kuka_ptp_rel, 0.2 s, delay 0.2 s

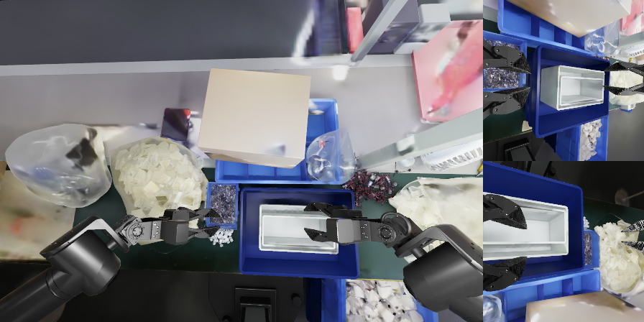R joints 88 -108 -87 -125 -47 40 50, 383 -158 246, 1 53 -85, 100 -2 0, 50. L joints 70 108 65 -125 57 28 -42, 372 119 261, -1 -67 -74, -100 0 1, 24. Camera 445 -1 920, 18 7 -98, 1 -100 -7

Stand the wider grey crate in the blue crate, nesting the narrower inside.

END
